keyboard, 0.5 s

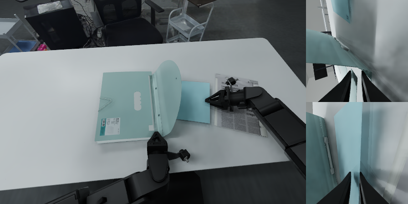R 247 523 310, -77 58 25, 58 81 -11, 14. L 13 521 153, -1 45 89, 1 89 -45, 17. Base. Camera 547, 0 86 50, 100 0 0

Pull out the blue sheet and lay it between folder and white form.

R> d18 f1 s11 k1 q1 L> a3 f3 s7 q1 j1 z9
